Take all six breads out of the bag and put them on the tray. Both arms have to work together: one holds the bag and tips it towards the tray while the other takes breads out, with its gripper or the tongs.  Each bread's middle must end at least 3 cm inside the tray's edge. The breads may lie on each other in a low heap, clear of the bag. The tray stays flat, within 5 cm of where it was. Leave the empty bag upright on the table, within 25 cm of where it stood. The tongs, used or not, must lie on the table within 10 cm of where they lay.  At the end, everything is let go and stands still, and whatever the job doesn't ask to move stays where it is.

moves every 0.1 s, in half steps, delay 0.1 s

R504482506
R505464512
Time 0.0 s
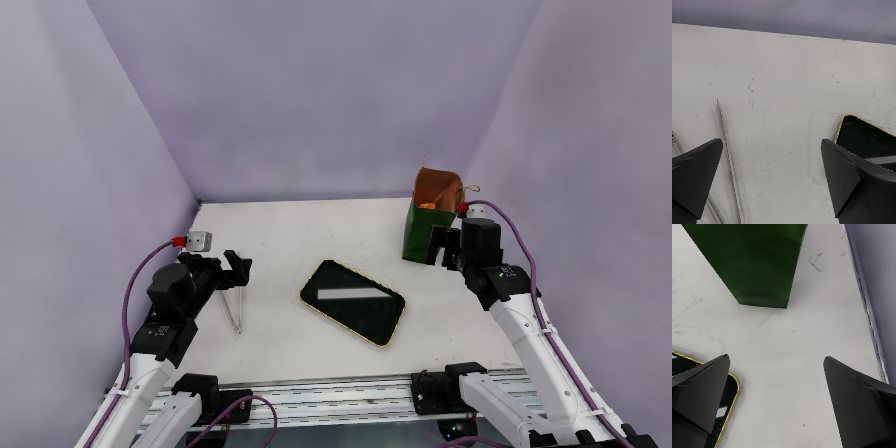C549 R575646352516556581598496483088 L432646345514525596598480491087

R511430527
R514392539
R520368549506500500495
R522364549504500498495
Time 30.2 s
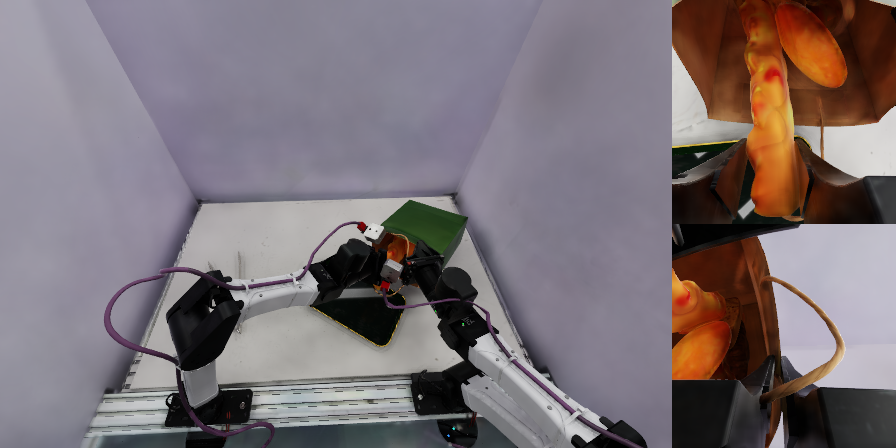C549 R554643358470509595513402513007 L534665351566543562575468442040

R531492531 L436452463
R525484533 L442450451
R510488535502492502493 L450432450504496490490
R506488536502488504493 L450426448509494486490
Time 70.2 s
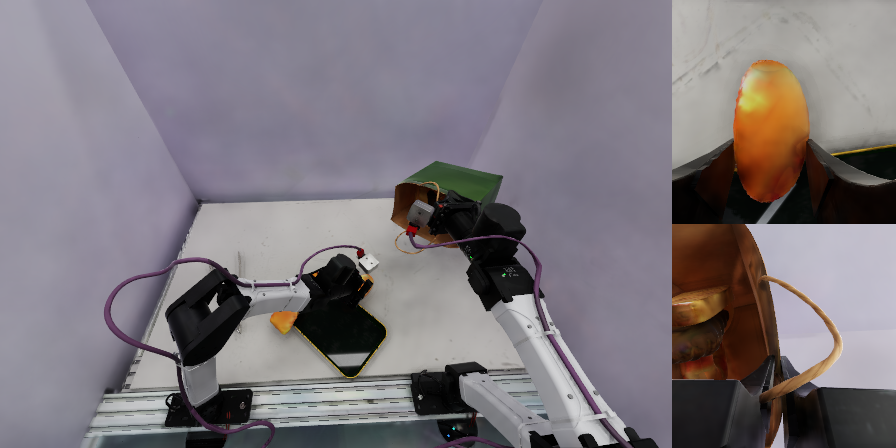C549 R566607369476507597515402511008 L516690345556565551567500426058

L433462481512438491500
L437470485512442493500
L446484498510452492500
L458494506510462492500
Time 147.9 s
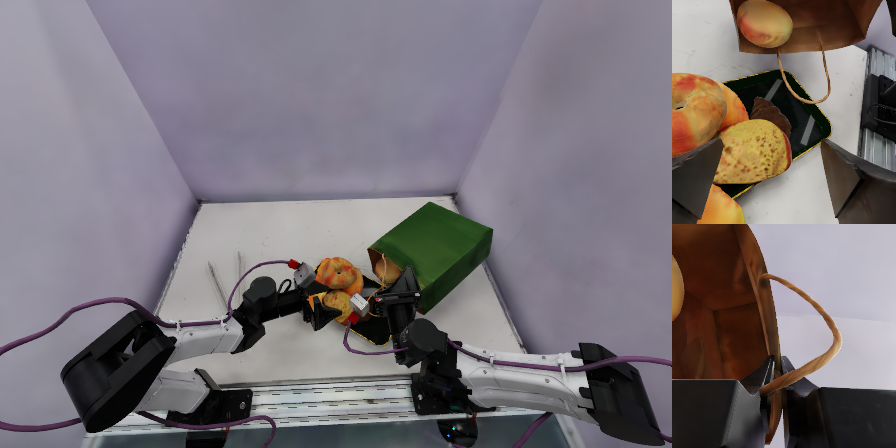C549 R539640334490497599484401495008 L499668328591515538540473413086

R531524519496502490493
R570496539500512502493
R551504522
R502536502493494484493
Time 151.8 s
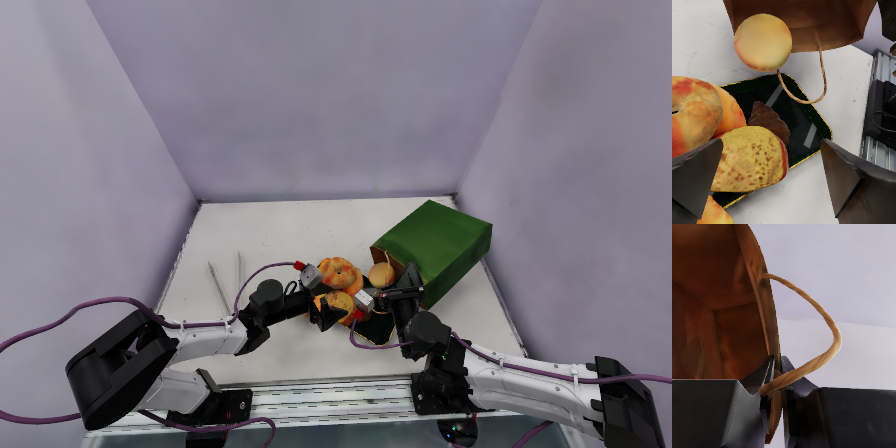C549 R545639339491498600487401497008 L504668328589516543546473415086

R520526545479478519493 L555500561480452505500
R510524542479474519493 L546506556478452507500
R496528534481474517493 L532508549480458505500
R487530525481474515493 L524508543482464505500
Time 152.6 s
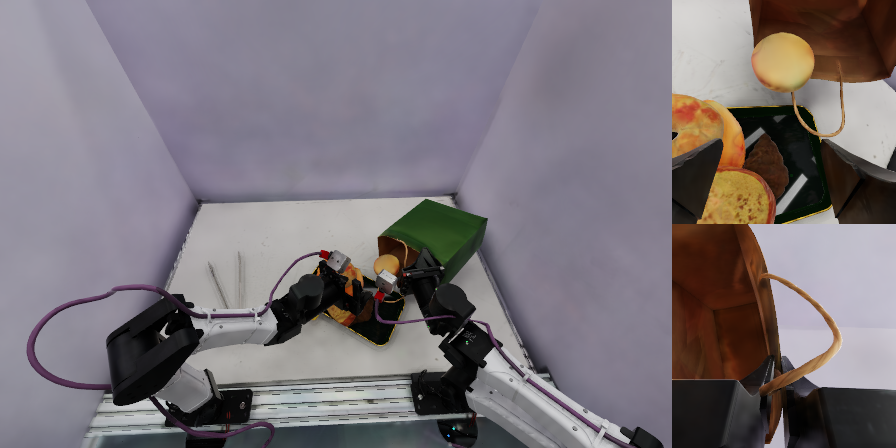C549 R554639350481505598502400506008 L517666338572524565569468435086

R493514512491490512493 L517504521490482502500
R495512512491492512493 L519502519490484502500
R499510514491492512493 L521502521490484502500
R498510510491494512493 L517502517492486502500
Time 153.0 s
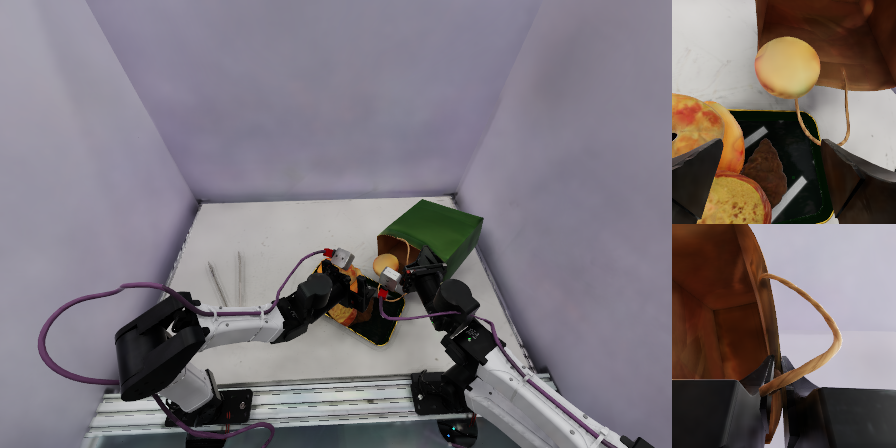C549 R555639351478506597506400508008 L519666339568526569573467441086

R494512508494494510493 L509504514494490502500
R488514503494494508493 L506506510494492502500
R490516502494496506493 L506506508494494502500
R494514502494498504493 L508504508496496502500
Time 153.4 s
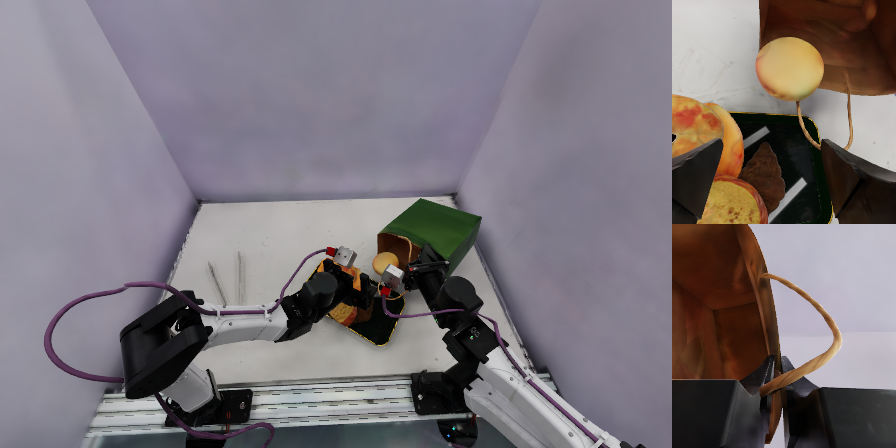C549 R555639352476506597508401508008 L519666340565528571576467444086

R496514502494500504493 L508502508
R496516502494500504493 L510500508
R496514502496500504493 L510500508
R496512502496500504493 L510500506
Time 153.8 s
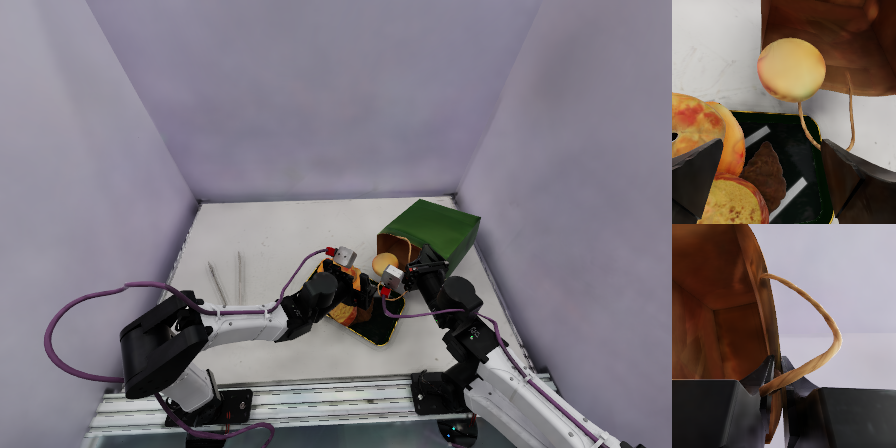C549 R555639352476507597508401509008 L519667340564528571576467444086

R496514504496500504493 L510500508
R496514504496500504493 L510500508
R496512502496500504493 L510500508
R496510502496500506493 L510500506
R496510502496500506493 L510500506
R496512502496500504493 L508502506
R496512502496500504493 L506504504
R496512502496500504493 L506504504
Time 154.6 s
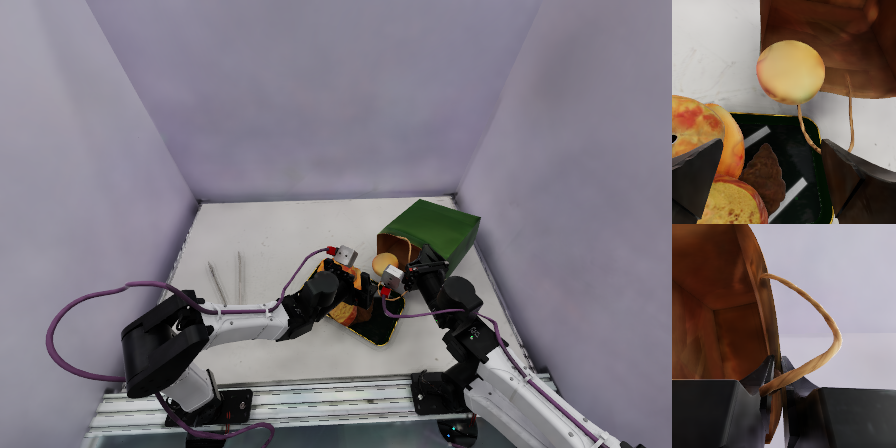C549 R555639352476507597508401509008 L520666341564528571576467444086

R496512502496500504493 L506502504
R496512502496500504493 L506500504
R498510502 L506500504
R498510502 L506500504
R498510502 L506500504
R498508502 L506500504
R498508502 L506500504
R498508502 L506500504
R496508502 L504500504
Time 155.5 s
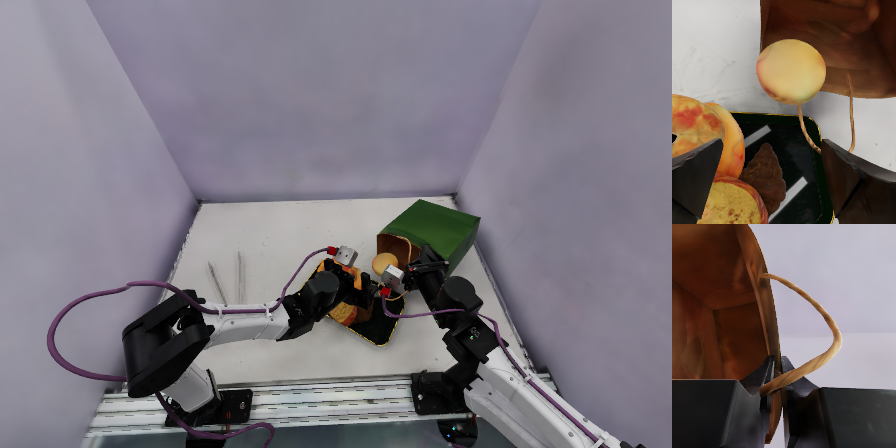C549 R555639352476507597509401509008 L520667341564529571576467445086

R498508502
R498508502
R498508502
R498508502
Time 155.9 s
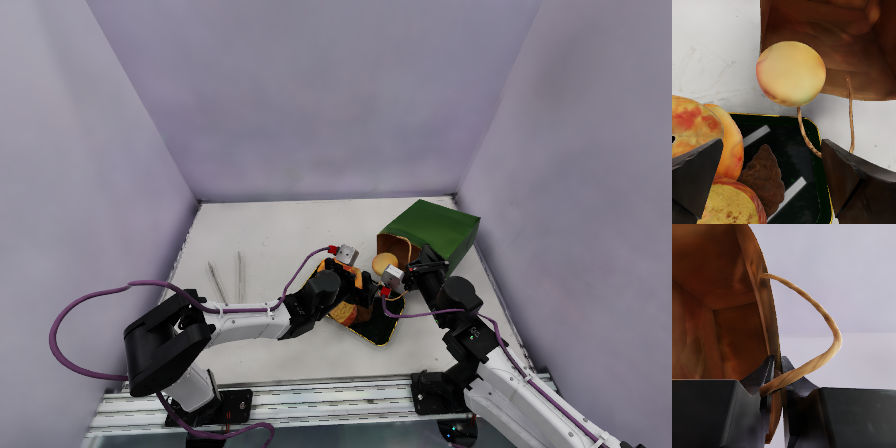C549 R555639352476507597509401509008 L520667341564529571577467445086

R496508502
R498508502
R498506500
R500506500
R498504500
R500506502 L508498506502504500500
R500506502 L515498513504508502500
R500506502 L527498521506512506500
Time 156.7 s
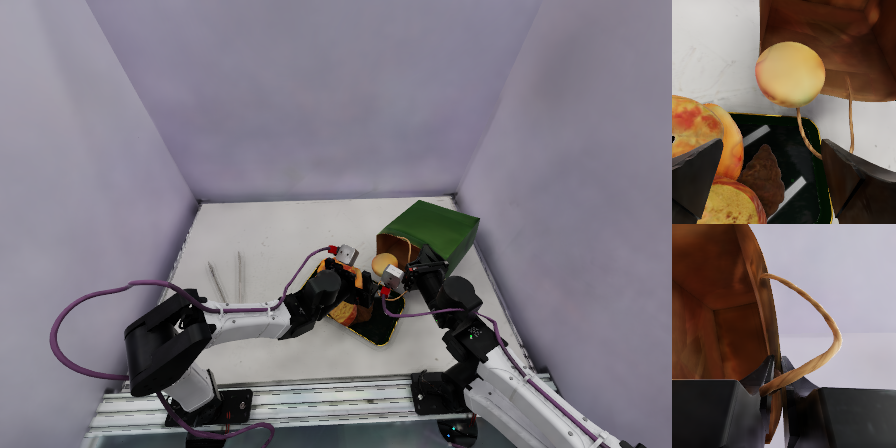C549 R555639352476507597509401510008 L521667342564529571577467445086

R498506500 L535498528510516508500
R498506500 L539502532510514510500
R498506500 L536508538509512512500
R500506500 L532512537509506512500
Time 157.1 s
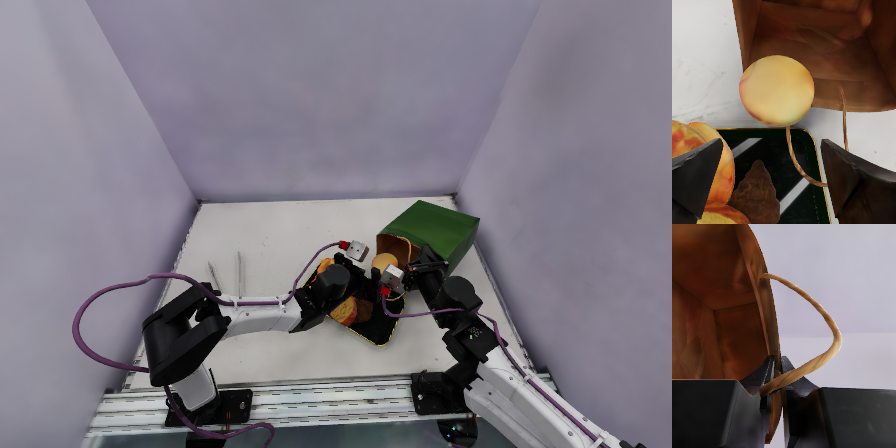C549 R555639352476507597509401510008 L527666345566528569575470441086

R500506502 L526514535507504512500
R500506502 L519512529506502510500
R500506502 L513510525506502508500
R498506500 L509508522506502506500
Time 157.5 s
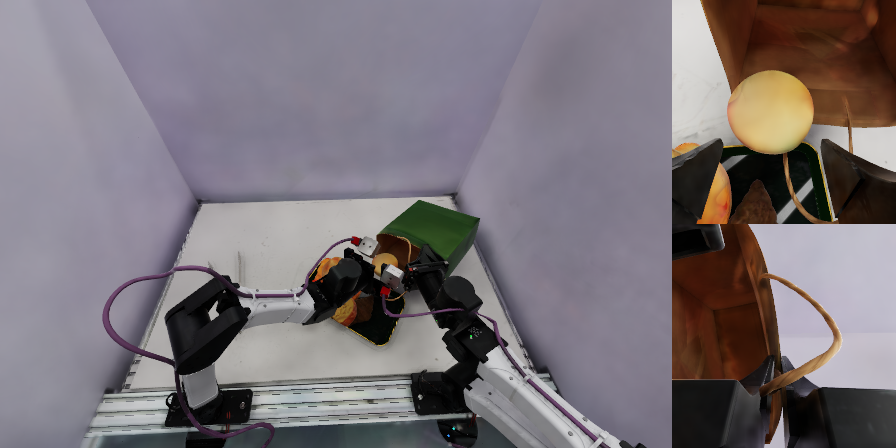C549 R555639352476507597509401510008 L533668349566529569575474439086

R498506500 L507508520506500506500
R498506500 L505506520506500506500
R500506502 L501502518504500506500
R500506502 L501500518504498504500
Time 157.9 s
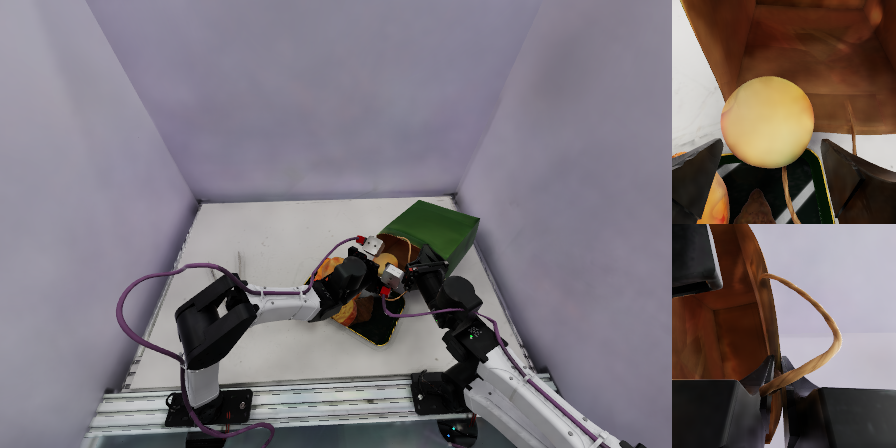C549 R555639352476507597509401510008 L535670351566530569575476439086

R500506500 L501502520504498506500
R498506500 L501506520504498506500
R498506500 L497508516504498506495
R500506502 L491506512504498504495
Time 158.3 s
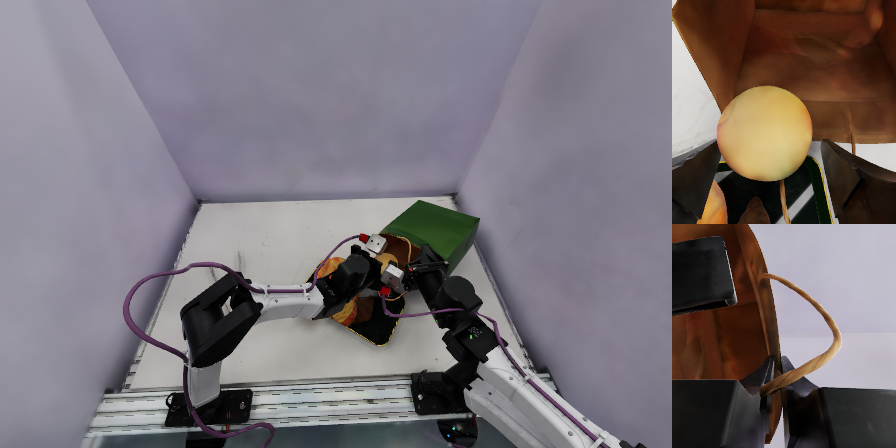C549 R555639352476507597509401510008 L537669353565530570576476439086

R500506502 L490504510504498504492
R500506500 L490502510504498504492
R500504500 L492502508504500504492
R498504500 L492502508504500504492
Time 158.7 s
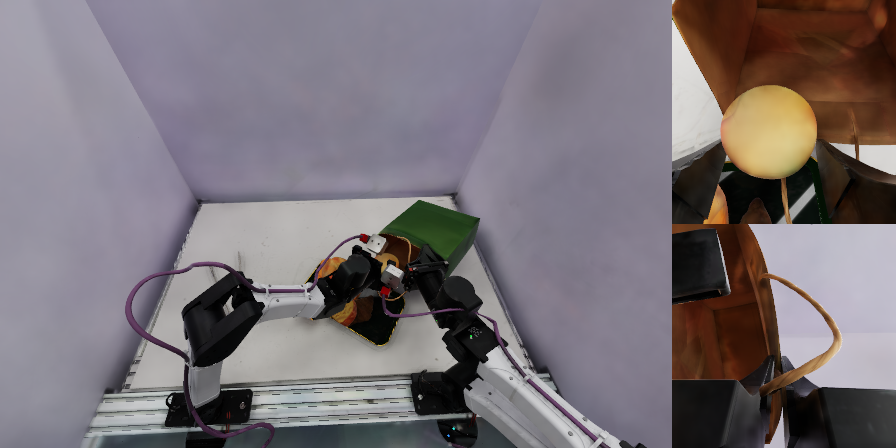C549 R555639352476507597509401510008 L537670353565530570576477440076

R500506502 L492502510504500504492
R498506502 L492502510502500502492
R500506502 L492502510502500502492
R498506500 L492502508502500502492
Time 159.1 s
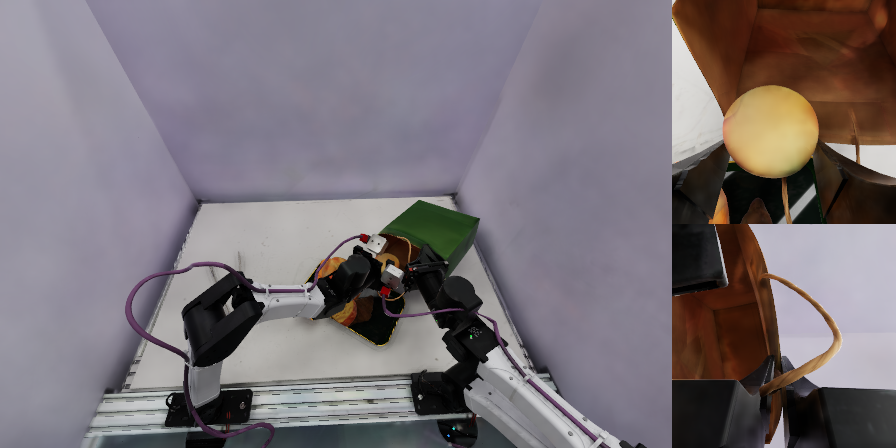C549 R555639352476507597509401510008 L537670353565530570576477439070

R500504500 L494502506502500502495
R500504500 L494502506502500502495
R500506502 L492502508502500502506
R500506502 L492502508
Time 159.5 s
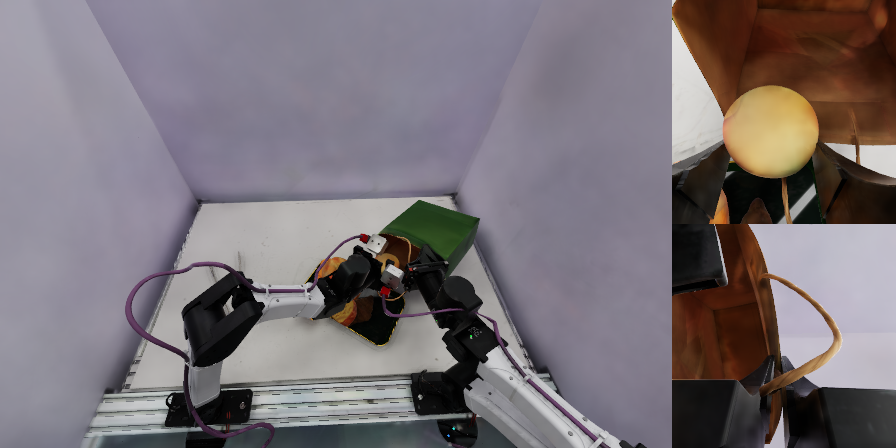C549 R555639352476507597509401510008 L537670353565530570576477439070

R500506502 L492502508
R498504500 L492502508
R498504500 L492502508
R498504500 L492502508
R500506502 L494502506
R500506502 L492500508
R500506500 L492502508
R500504500 L492502508
R500504500 L492502508
R500506502 L494502508
R498506502 L492502508
R498506502 L494502506
R498506500 L494502506
R500506500 L492502508
R498504500 L492500508
R500506500 L492500508
R498506502 L494502506
R500506502 L492502508
R500506502 L492502508
R500504500 L492502508
R498504500 L492502508
R498504500 L492502508
R500506502 L492502508
R500506502 L492494510
R500506500 L489488514
R498504500 L487482515
R498506500 L487478517
R502506504 L483476513
R504504506 L482474507
R508504510 L476468499
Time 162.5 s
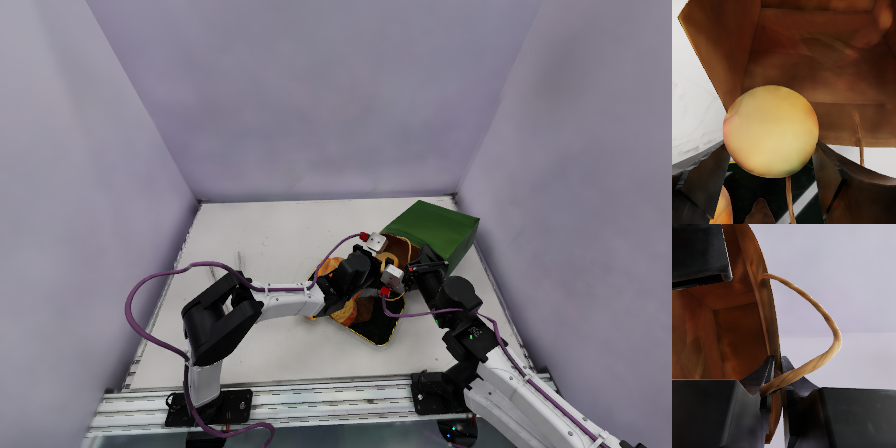C549 R555639352476507597509401510008 L536670354564531570577478440070

R509500514 L470462495
R515498519 L462454488
R515494521 L455450484
R517494525 L447456476
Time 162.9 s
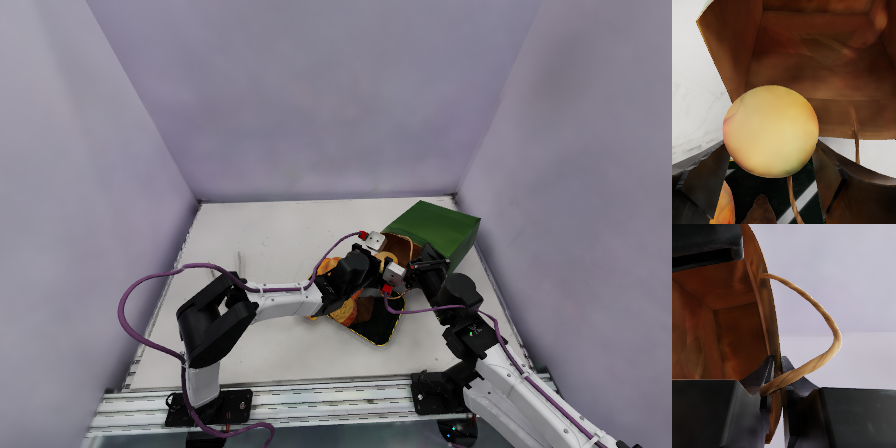C549 R557640354477509597510401511008 L535667353564531570577478440070

R515490527 L443462469
R519486533504496502493 L440468459
R520482539504494502493 L438468453
R524476543502496506493 L438470447502502504500
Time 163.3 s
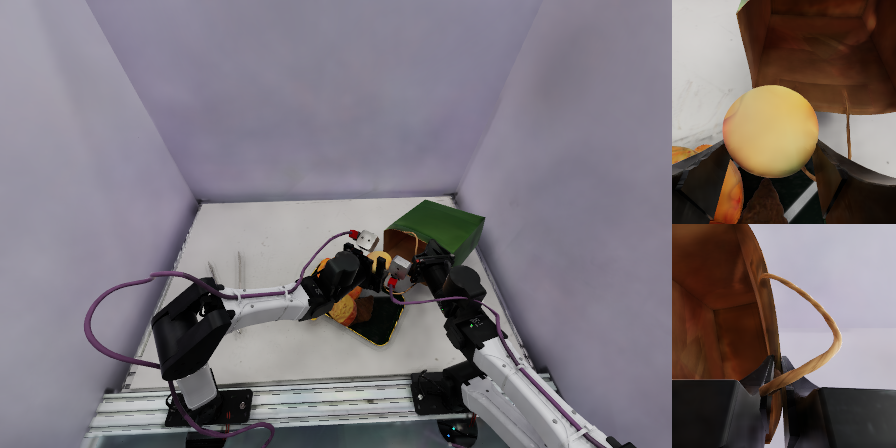C549 R562641358479510597510401513008 L529662349564530571577477440070

R524470547502496510493 L440474449
R520464547495500520493 L452486454502504506500
R516460545493504528493 L464500458502508508500
R514454543486508535493 L473514471499510512500
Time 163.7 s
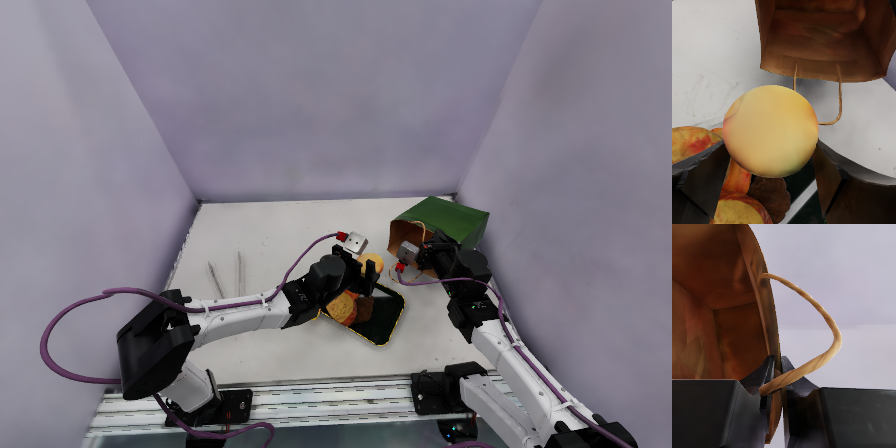C549 R567638366480512597515402515008 L522656344564529571577478440070

R518466541478514541493 L481524477499512514500
R522482537470518545493 L485524479499516514500
R526494535466520547493 L487522481499518514500
R529504531464522548493 L491524484497520514500
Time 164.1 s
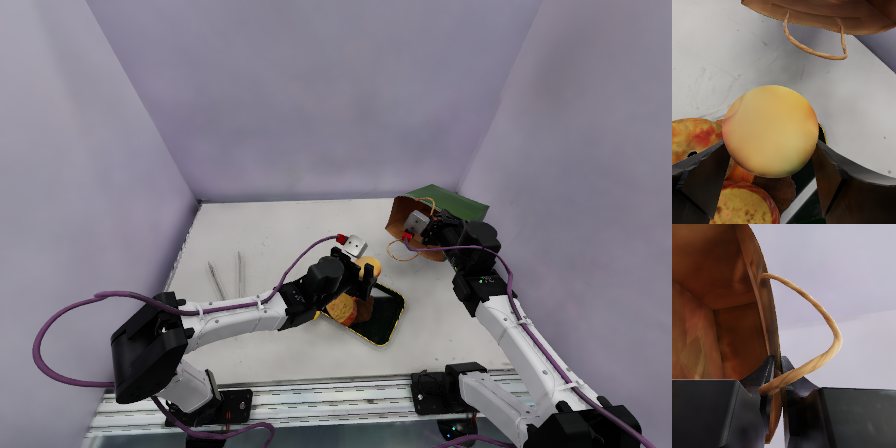C549 R569626373483512598533407517008 L520658342565533569576481438070

R533508531464526548493 L495528484497522516500
R533510527466528549493 L503532486497526520500
R535510528466530549493 L513534489497530522500
R537512524468532549493 L529540487495536528500
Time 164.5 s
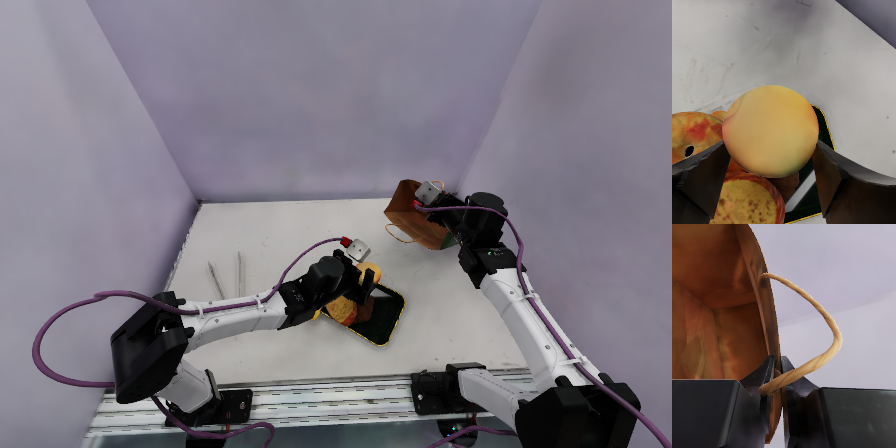C549 R573620380489520597553419523008 L520662340568539562571485432070

R537512524468534549493 L539542488495542530500
R537516520470536547493 L543544484494546534500
R535520520470536547493 L541548480494548536500
R537526518472536547493 L539550478492548536500
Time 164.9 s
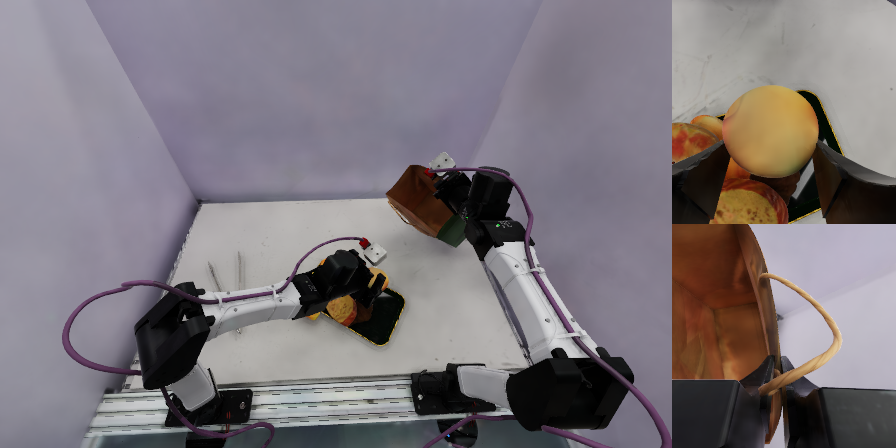C549 R577616385497528596572434521008 L527668339571550550561492421070

R537528516472538547493 L537552476492548538500
R537534514474540547493 L533556473490546534500
R535536514474540547493 L527558473491544532500
R536540512476540545493 L517560471493536526500
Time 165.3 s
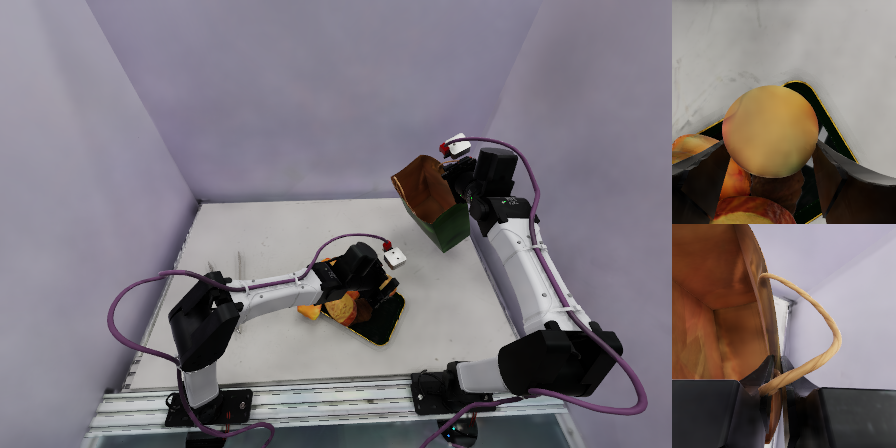C549 R581616389505536593587453514008 L533674340569563536547499412070

R538544512476542545493 L511560470493532522500
R538550510478542543493 L505558472495524512500
R538556510480544543493 L507554476496518506500
R538564508480544543493 L507548480498514500500
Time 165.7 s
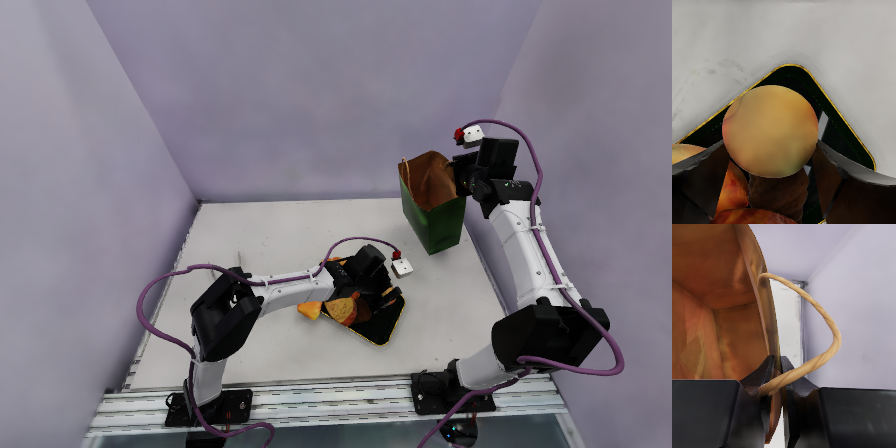C549 R586618393512544589596472501008 L534684338565571527537501407070

R538568508482544541493 L507550480498512498500
R534570508484540535493 L505548480498510498500
R530572503487536531493 L501548478496510498500
R520554499491526522493 L503534480496510498500
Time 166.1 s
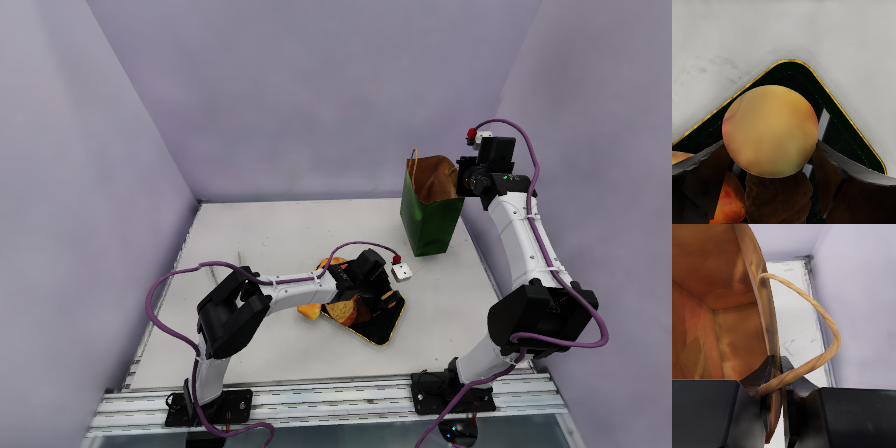C549 R590626396518552583598489485008 L535689338565571526536501407070

R516554497491520514493 L503524480498510498500
R512558495492516508493 L503516480498510498500
R512564495492512506493 L501516480498510498500
R512560497492510504493 L501516480496510498500
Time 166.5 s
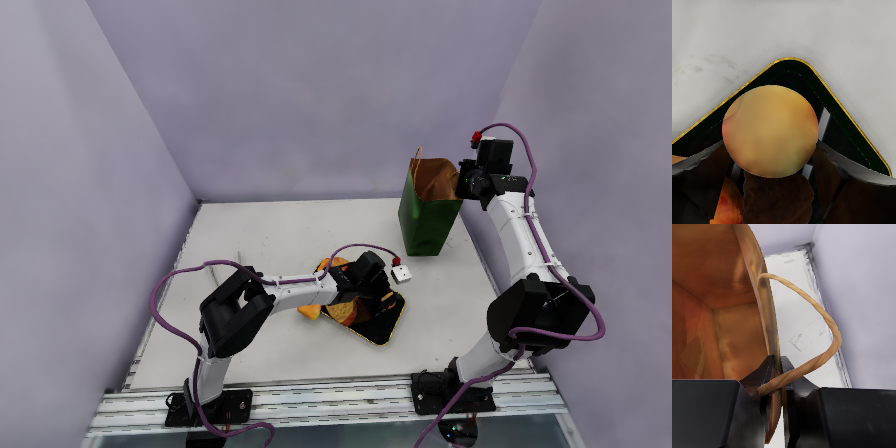C549 R591630396520555581598496478008 L535690338565571526536501407070

R510548496496508502493 L499516478496510500500
R512538499498508500493 L499518478496508500500
R510540498498508500493 L499518478496508500500
R510536496498508500493 L499518478496508500518
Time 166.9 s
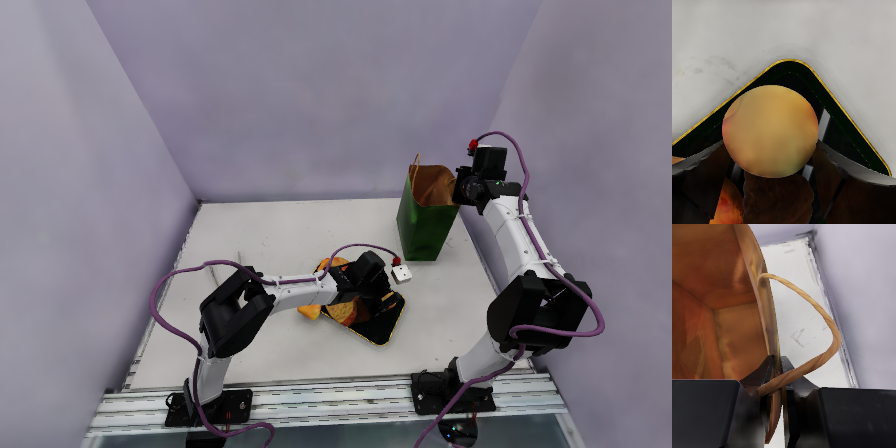C549 R591635396520557580597497478008 L535690338566571526536501407070

R510534494498506500493 L499518478496508500518
R510528494498506500493 L499518480496508500514
R510522492498506500493 L497518480496508500500
R510516492500506500493 L497516480496508500500
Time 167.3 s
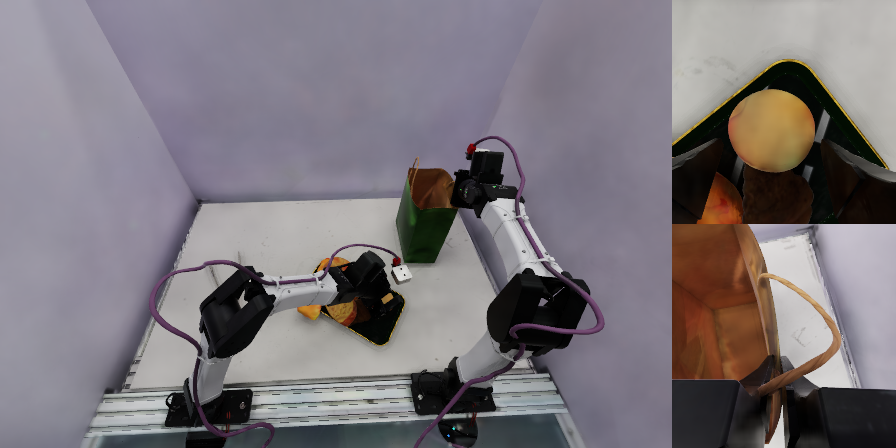C549 R592638396520557579597497477008 L535690338566571526535501406086

R510516492500506500493 L497516482496508500500
R510518492498506500493 L497514484498508500500
R508516490498506500493 L497514484498506500500
R508514490498506500493 L497514484498506500500
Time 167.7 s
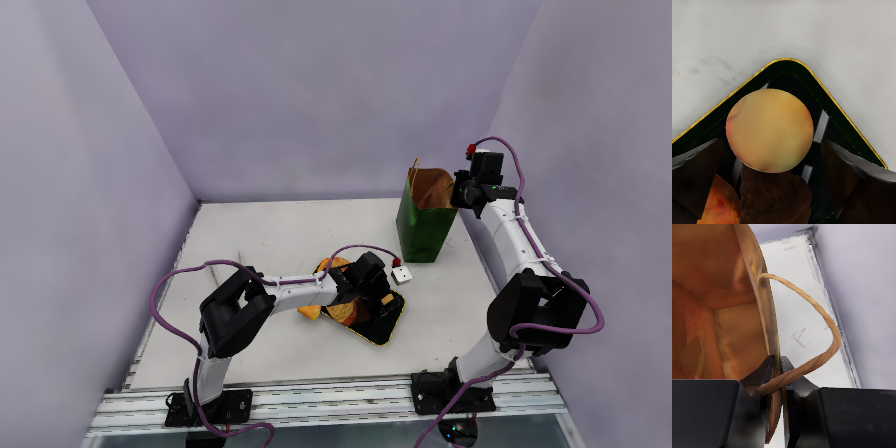C549 R592639396521557580597497477008 L535691338566571525535500406086

R508514490498506500493 L497512484498506502500
R508514490498506500493 L497512486498506500500
R508514490498506500493 L497510486498506500500
R508514490498506500493 L497510486498506500500
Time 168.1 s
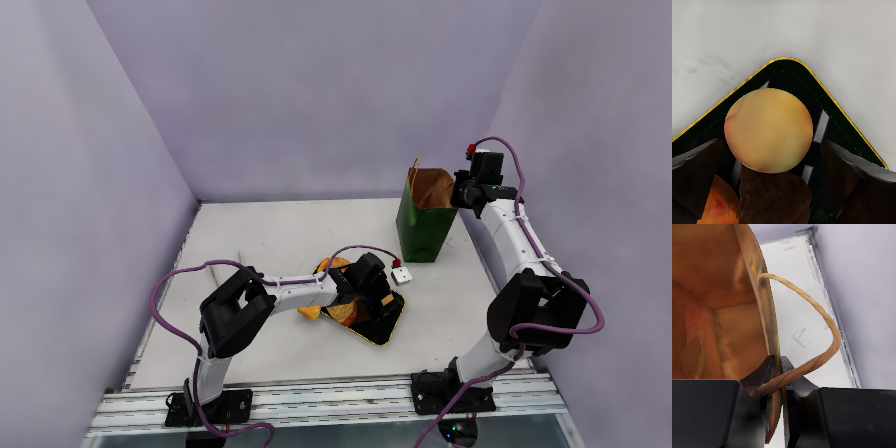C549 R592639396521557580597497477008 L535691337566571525535500406086

R508512490 L497510486496506502500
R506508490 L497512486496506502500
R504508490 L497510486496506502500
R504506490 L497512486496506502500
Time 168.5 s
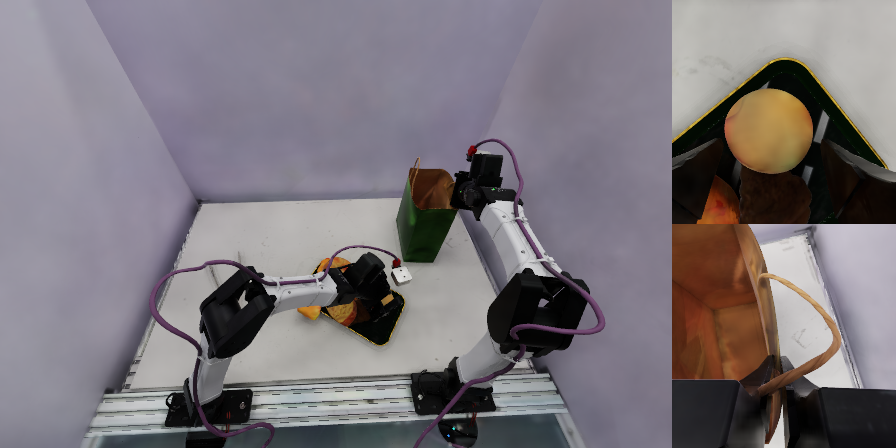C549 R592639396522556580597498475008 L535691337566570525535501406086

R504506492 L497510486496506502500
R504506492 L497512486496506502500
R504506492 L497510486496506502500
R504506492 L497510486496506502500
R504506492 L497510486496506502500
R504506492 L497510486496506502500
R504506492 L497510486496506502500
R502506492 L497512488
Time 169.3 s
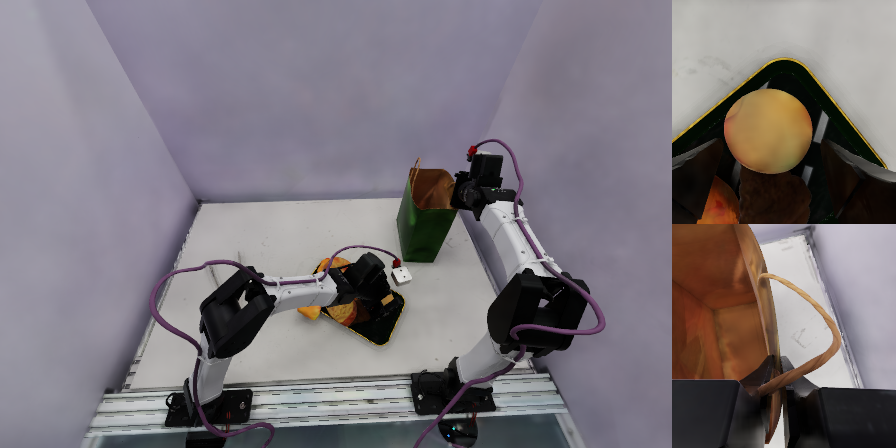C549 R592639396522556580597498475008 L536691337567570524534500406086

R502506494 L495512488
R500506494 L494512490
R500506496 L494512492
R500506496 L494510494
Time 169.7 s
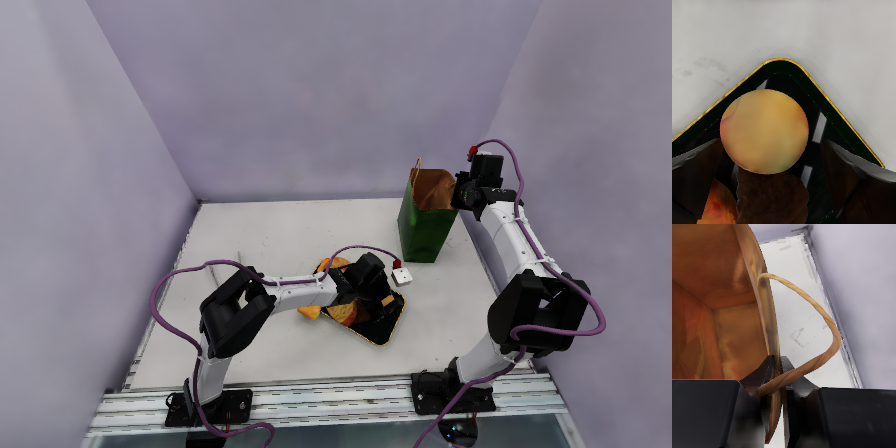C549 R593639396523556579597498474008 L536691337567570523532499405086

R500506496 L494510494
R498506496496498498540 L492500494
R498506496496498498540 L490488494
R498506496496498498540 L488466491
R496500500500498500508 L488444493
R496498502 L490412496
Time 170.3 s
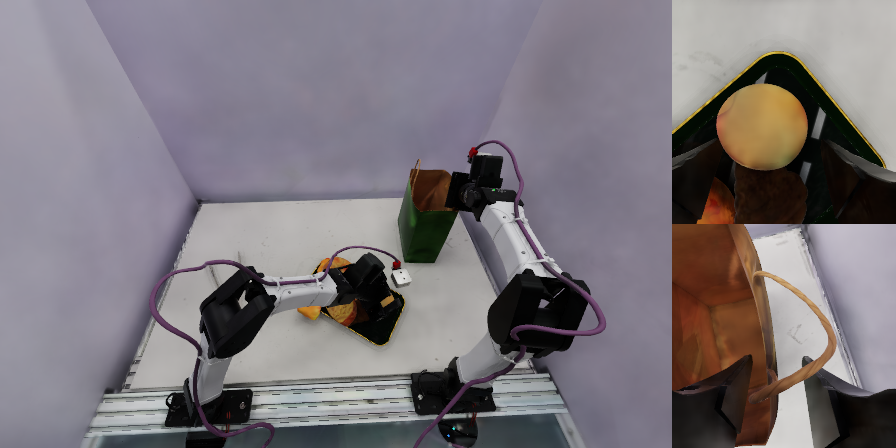C549 R593640395524558578596497473049 L534692336565573521532499405086

R494498504 L496378500504500494500
R494494504 L494352506509500488500
R494492506 L486348507509500484500
R494484504 L458370510509500482500
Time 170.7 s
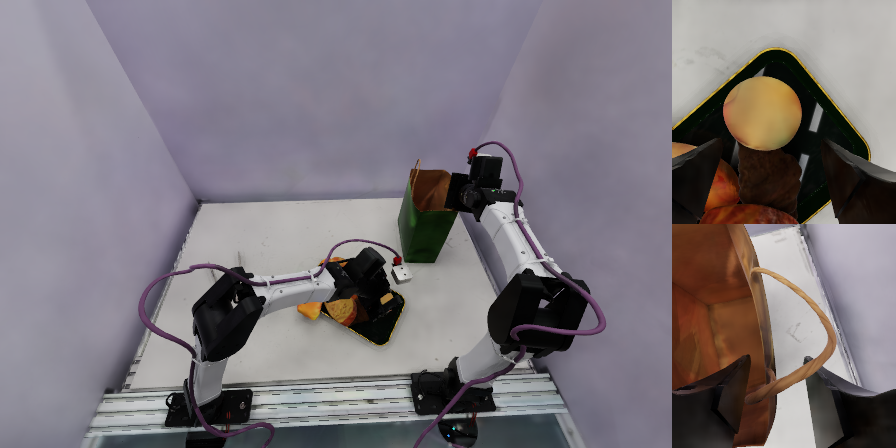C549 R594641395524558578596496473051 L533683335565574520532498405086

R492476504 L435392517509498480500
R492474504 L437420519507498484500
R492462506504496500500 L421444524507496482500
R492446508506496500500 L421456524509498480500
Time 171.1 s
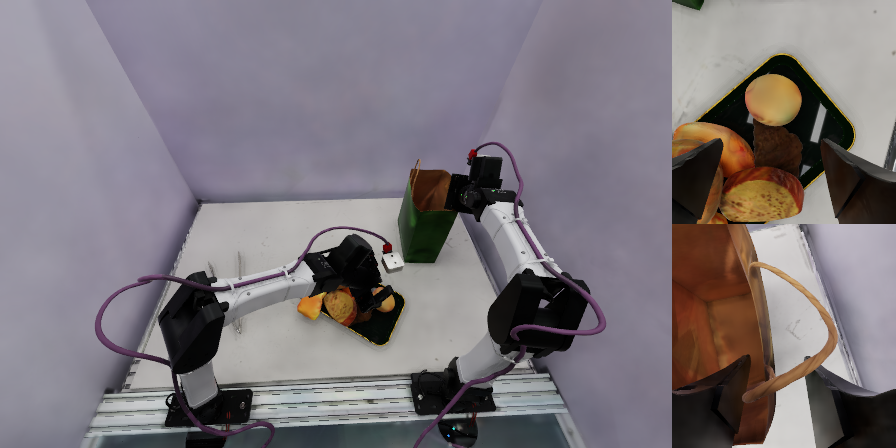C549 R594642394524560576596496473051 L526670335570568522532499405086

R494434510508496500500 L411464522509498476500
R492432508508496500500 L409450528513498473500
R492440502504496500500 L416436534518500467500
R492444500 L420434532520502467500
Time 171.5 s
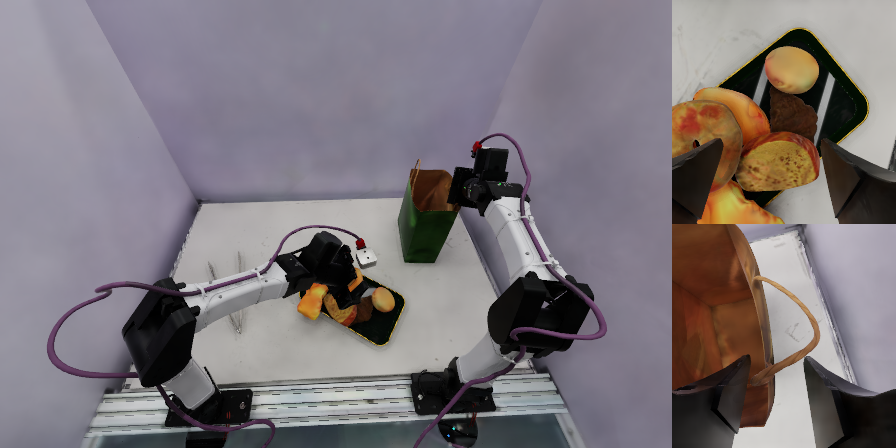C549 R594635394525558578596496472051 L512669338573564524534496406086

R492456502 L445444524517502473500
R492458498 L445450522515504475500
R490464494 L439454519515504473500
R491456488 L421456520515504473500
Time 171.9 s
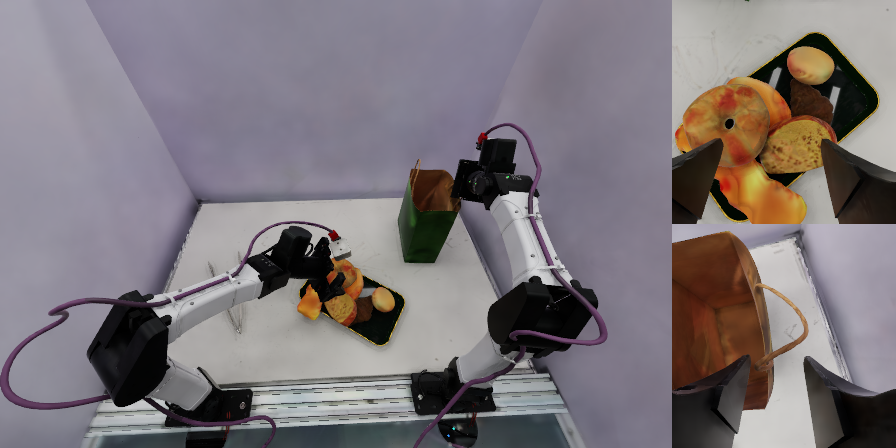C549 R594628392525558578596496472051 L502665342579554528535497406086

R492458494 L435458519513502477500
R491458486 L439452517515504475500
R489460475 L439452513517506475500
R490452465 L421458512515504473500
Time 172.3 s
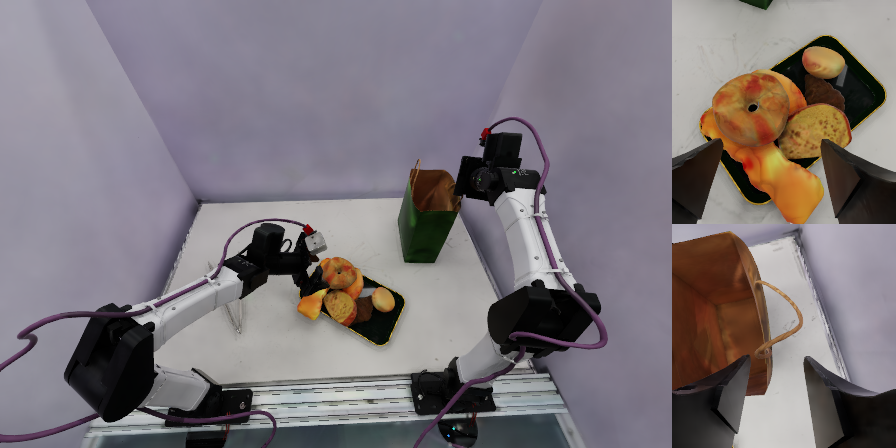C549 R593625390525559577596496472051 L491662345584545530536496407086

R489446471506494500500 L433462513515502479500
R488438459510494500500 L440458509515504479500
R486444451508494500500 L442460505515508479500
R482452447506494500500 L438464505513506479500
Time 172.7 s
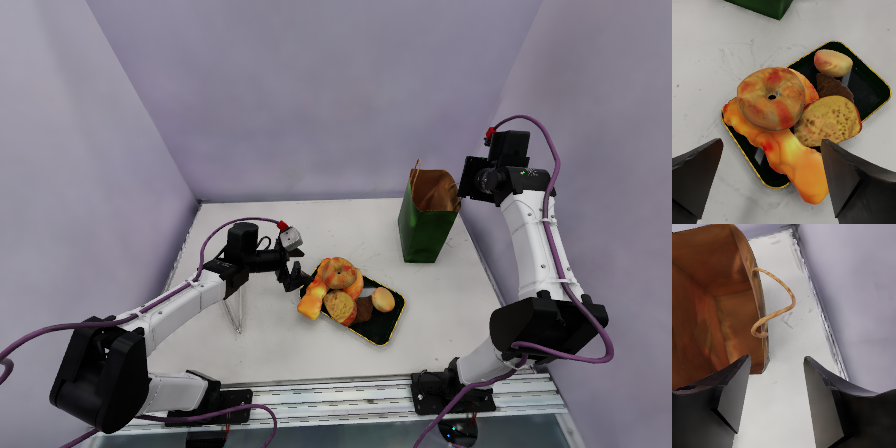C549 R593621384525559577596496472051 L480659348587536533537496407086

R482464447504494500500 L442468507513504483500
R482480455502494500500 L460470498513506485500
R484494463498494500500 L472474493511508488500
R483500471498494502500 L476478493508506490500
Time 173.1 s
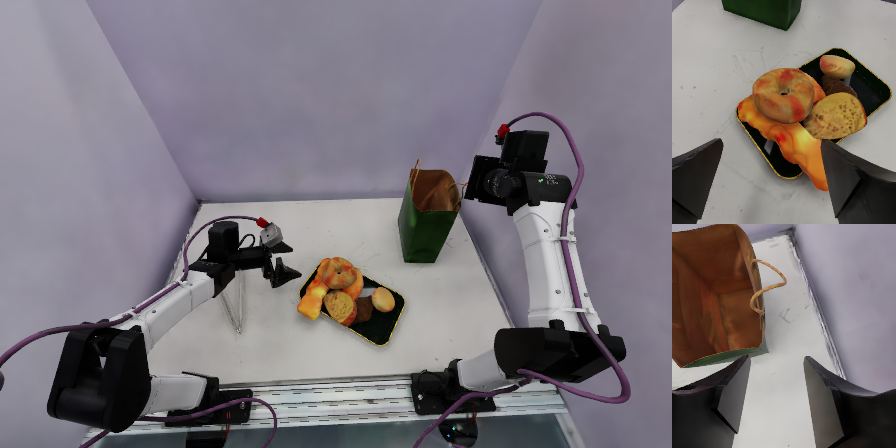C549 R592614375525556579596496472051 L472656351590529534537496407086

R485500481498494502500 L478480495508504492500
R487500485498494502500 L486482495508502494500
R487498487498494500500 L490486494506502494500
R487498487500494500500 L492488494506500496500
